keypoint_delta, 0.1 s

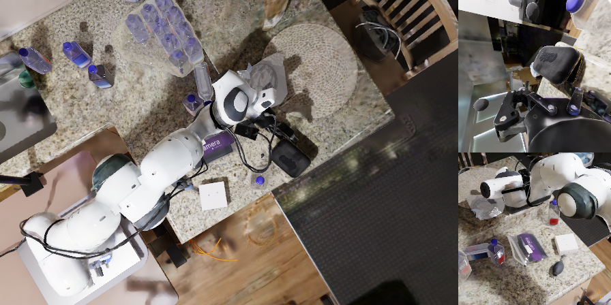R 212 1348 186, 71 47 -52, -39 88 27, 88. Camera 1570, 0 99 11, 100 0 0

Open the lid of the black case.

R510509487499508499495505505
